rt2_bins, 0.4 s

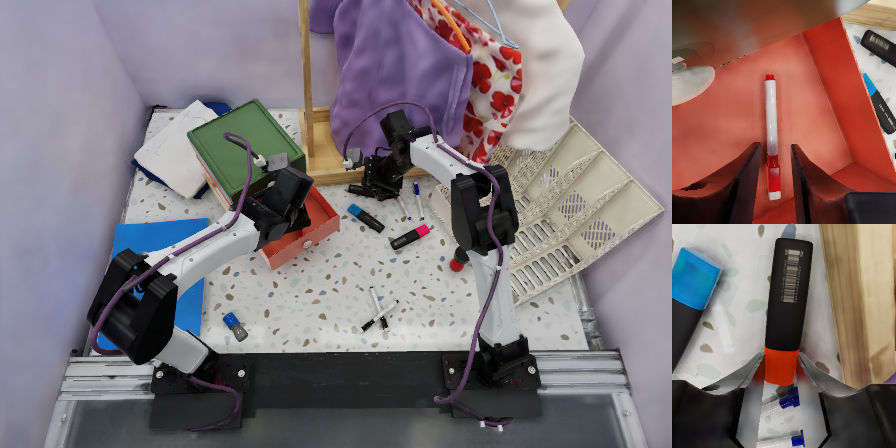R 451 -96 18, 9 45 -89, 99 -14 4, 27. L 326 110 120, 67 -5 -74, 17 -96 22, 25. Camera -157 31 973, 48 -1 -88, -1 -100 1

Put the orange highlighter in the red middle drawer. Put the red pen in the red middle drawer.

0 127 126 150 128 128 128 255 128 128 127 129 129 128 178
